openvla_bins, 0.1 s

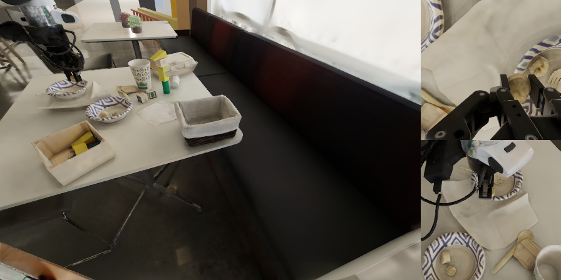R -509 -234 640, -5 72 69, -99 -15 8, 29. Camera 381, 3 -73 -69

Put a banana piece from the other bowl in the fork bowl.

122 125 131 128 129 129 84
